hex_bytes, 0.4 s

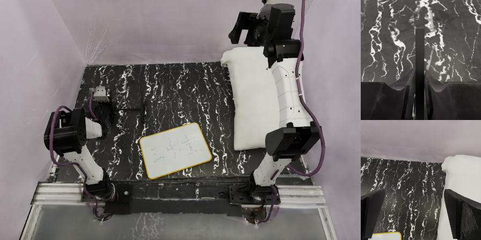R 218 507 671, -26 30 92, 96 21 20, 90. L -373 859 624, 2 26 97, 100 -1 -2, 12. Camera 926, -2 86 52, 100 3 0

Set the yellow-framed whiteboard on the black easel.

5917CC7E180461A7EC2C67D17FD7F48027BA7FD8DB
